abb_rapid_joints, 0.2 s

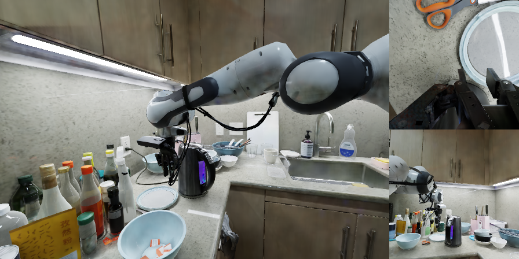R joints 13 49 2 -59 -2 108 89, 750 184 142, 0 -1 -100, 96 29 -1, 32. Camera 169 468 426, 80 -59 -15, -60 -80 -4
MoveAbsJ [12.9,48.9,1.9,-58.6,-1.6,108.2,88.8], vmax, fine, tool0;
g_MoveTo 31.7;

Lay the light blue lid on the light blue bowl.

MoveAbsJ [13.0,49.3,1.8,-63.6,-1.6,113.7,89.0], vmax, fine, tool0;
g_MoveTo 31.4;
